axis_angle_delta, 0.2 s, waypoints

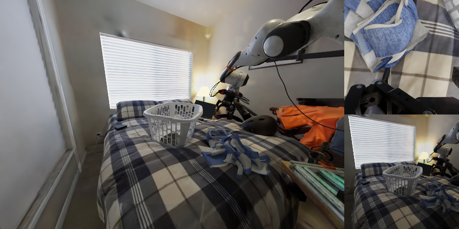R 350 -611 206, 29 17 -94, 84 -52 17, 84. Camera 470 332 415, 30 -92 -24, -95 -31 0

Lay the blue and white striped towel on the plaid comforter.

position: -0.6 -0.5 -0.2; rotation: -0.92 0.35 0.20 2.1; gripper: 8.5
